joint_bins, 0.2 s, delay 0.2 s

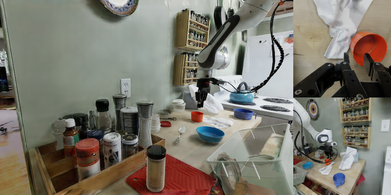R joints -1 6 -5 -141 12 145 -22, 474 -42 91, -1 11 -99, -8 99 11, 30. Camera 54 784 307, 73 -65 -19, -66 -75 1

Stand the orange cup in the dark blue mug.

128 136 129 127 132 137 125 86
